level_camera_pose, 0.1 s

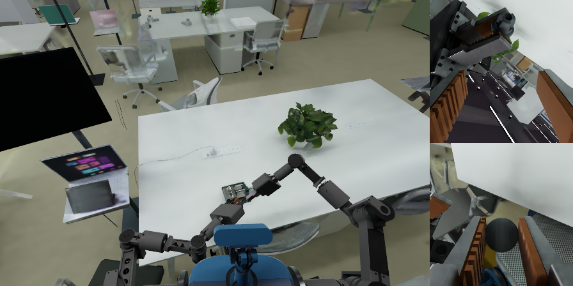R 172 919 452, -70 65 -29, 64 76 15, 18. L 120 891 424, 65 25 72, -65 68 35, 43. Camera 1137, 0 75 67, 100 0 0
R543730363430565471564576515018 L530723356565525572435568535043

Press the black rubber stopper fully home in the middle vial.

R543730363430565471564576515013 L527720356562529573438575522042
